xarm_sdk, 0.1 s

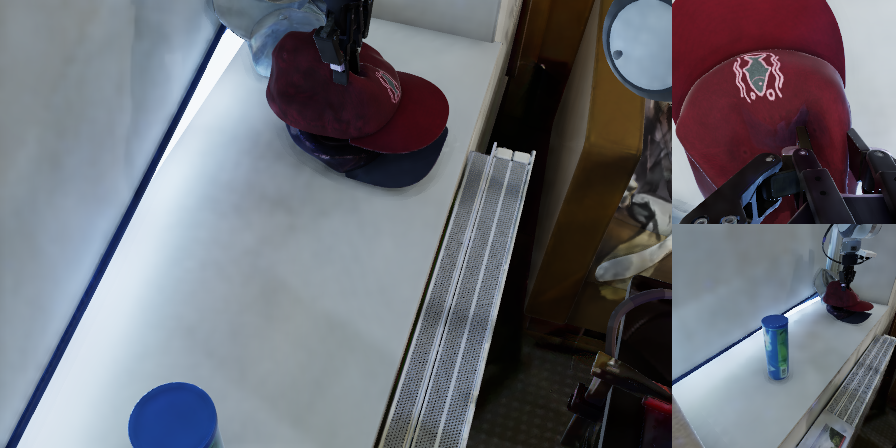R 647 -356 175, -9 12 -99, 8 99 11, 29. Camera 349 439 848, 24 -60 -77, -93 -37 0
arm.set_servo_cartesian([646.9, -356.5, 174.6, 173.5, -5.5, 176.0])
arm.set_gripper_position(278)

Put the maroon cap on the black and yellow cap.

arm.set_servo_cartesian([651.8, -363.0, 164.6, 174.1, -5.2, 176.0])
arm.set_gripper_position(0)
